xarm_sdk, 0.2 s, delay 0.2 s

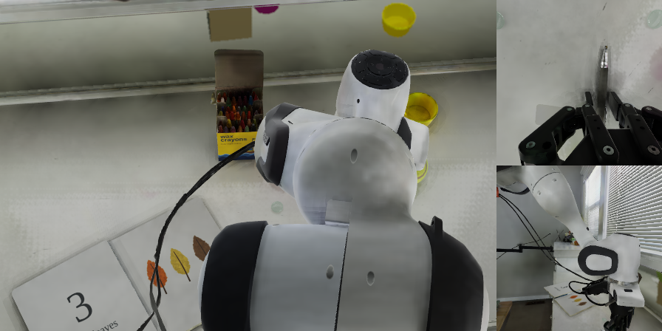R 565 -187 13, 0 -1 -100, 90 44 0, 28. Camera 8 50 1149, 49 -7 -87, -14 -99 0
arm.set_servo_cartesian([565.2, -187.4, 12.8, -180.0, 0.4, 116.3])
arm.set_gripper_position(276)

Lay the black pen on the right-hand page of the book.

arm.set_servo_cartesian([561.3, -179.2, 30.9, -179.9, 0.4, 116.4])
arm.set_gripper_position(0)
